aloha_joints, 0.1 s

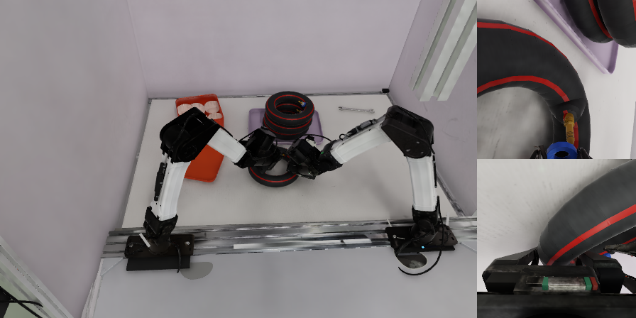R joints 59 113 62 -3 33 67, 304 -60 26, 70 14 -70, 16 93 34, 45. L joints -53 112 58 17 -7 -78, 320 7 59, 57 -56 -60, 20 -62 76, 19. Camera -560 187 939, 71 -3 -71, -4 -100 0
[-0.926, 1.955, 1.018, 0.296, -0.119, -1.357, 0.21, 1.038, 1.978, 1.075, -0.055, 0.568, 1.173, 0.50]

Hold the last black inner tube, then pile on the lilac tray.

[-0.927, 1.959, 1.018, 0.329, -0.141, -1.361, 0.17, 1.038, 1.978, 1.075, -0.055, 0.568, 1.173, 0.38]
